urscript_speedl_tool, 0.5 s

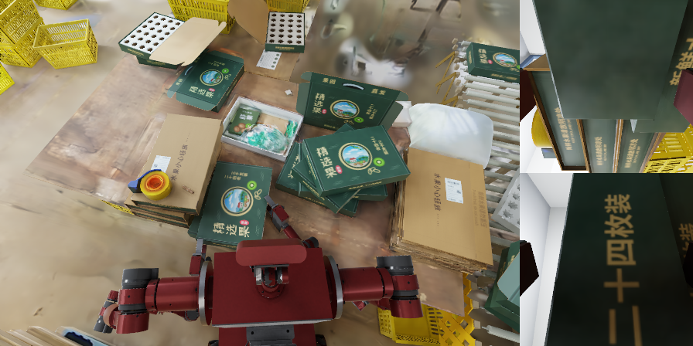R 33 1285 575, -56 -1 83, -1 100 0, 92. L -277 1288 360, 3 -1 100, 0 100 1, 87. Camera 1389, 0 86 50, 100 0 0

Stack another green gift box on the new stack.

speedl(in_tool([-0.005, 0.002, -0.078, 0.00, 0.00, 0.00]), a=5) # right
rq_move(0) # right
speedl(in_tool([0.001, 0.000, -0.040, 0.00, 0.00, -0.01]), a=5) # left
rq_move(17) # left
